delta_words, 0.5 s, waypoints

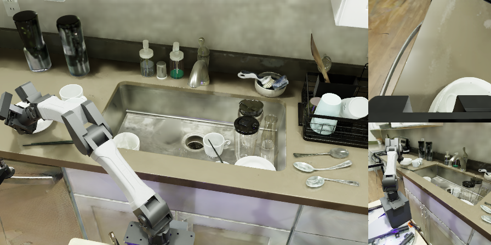R -586 950 982, -78 60 17, -2 -30 95, 16. Camera 993, 0 68 73, 100 0 0

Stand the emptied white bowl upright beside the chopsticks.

R up 4 away 1 tipaway 0 open 28
